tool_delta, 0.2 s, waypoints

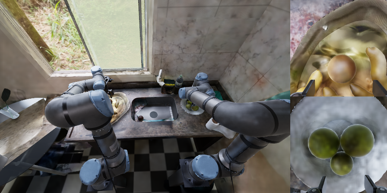R 395 844 624, 0 100 -1, 29 -1 -96, 63. L -358 824 685, 0 100 0, 97 0 -22, 88. Camera 1060, -1 77 64, 100 1 0

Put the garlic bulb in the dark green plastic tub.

R500500491500500500499 L500500499500501501500
